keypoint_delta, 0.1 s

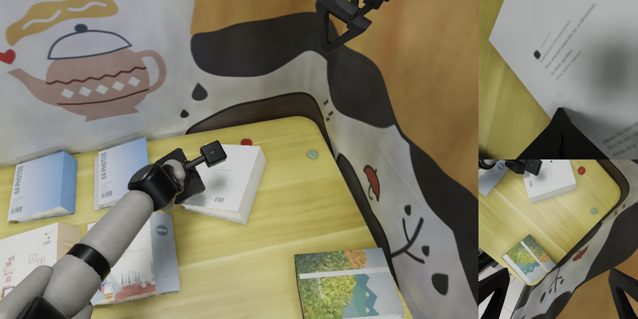R 141 327 489, -20 97 13, 55 0 83, 88. L -105 760 546, 23 84 49, 47 34 -81, 0. Camera 791, 0 78 62, 100 0 0

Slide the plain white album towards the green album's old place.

R500500500498500496503500503 L514508487502501494502502494
